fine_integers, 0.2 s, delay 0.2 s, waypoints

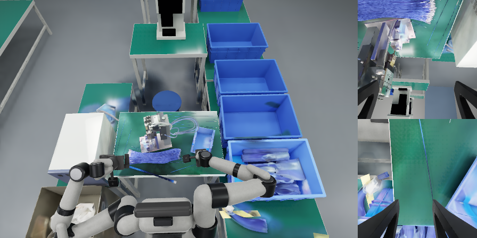R 327 -193 106, 3 -3 -100, 100 5 3, 39. L 275 243 335, 55 -4 -83, 1 100 -4, 89. Camera -90 -46 1288, 53 -2 -85, -3 -100 0
32664,-19272,10630,21335,22513,-19,3928,27509,24312,33474,-105,25531,-591,8911

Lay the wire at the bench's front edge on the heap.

33840,-18424,6694,20285,23831,41,1976,27509,24312,33474,-105,25531,-591,8884
